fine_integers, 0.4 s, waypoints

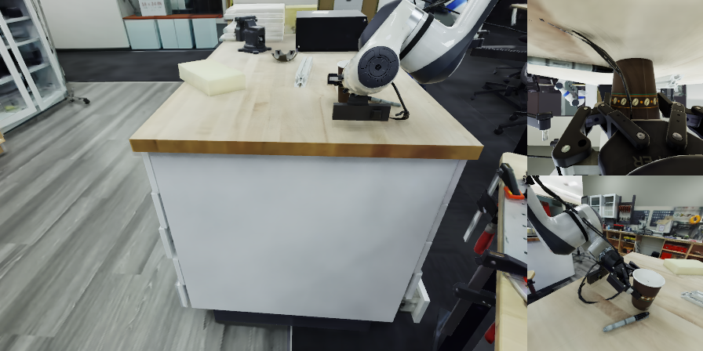R 556 -214 57, 40 -83 -37, 90 44 0, 76. Camera 276 635 332, 47 -67 -57, -83 -56 -2
55555,-21450,5677,10767,17170,-7270,7590

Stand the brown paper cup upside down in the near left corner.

55373,-21121,7463,10394,17452,-7648,7288
